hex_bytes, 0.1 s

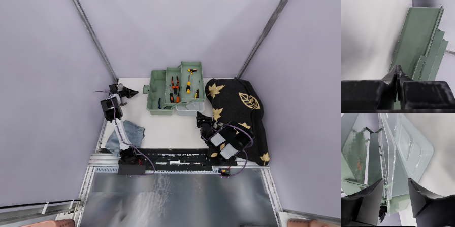R 195 886 485, 8 20 98, 7 98 -20, 49. L -314 929 749, 64 38 67, 23 -92 31, 0. Camera 982, -1 87 49, 100 2 0

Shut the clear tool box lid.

8077FF7FE7FF7FE7F36B78008047FE80D8097F2FFF
